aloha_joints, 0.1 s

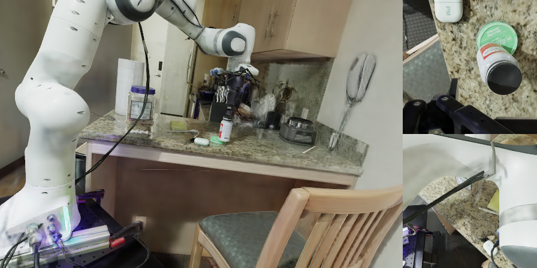R joints 0 18 -9 -90 5 108 46, 650 -86 139, 2 3 -100, 85 53 3, 87. Camera -219 -652 319, 75 60 -27, 65 -74 16
[-0.007, 0.305, -0.158, -1.576, 0.080, 1.893, 0.804, 1.00]

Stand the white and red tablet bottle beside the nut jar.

[-0.001, 0.363, -0.163, -1.488, 0.063, 1.851, 0.859, 1.00]
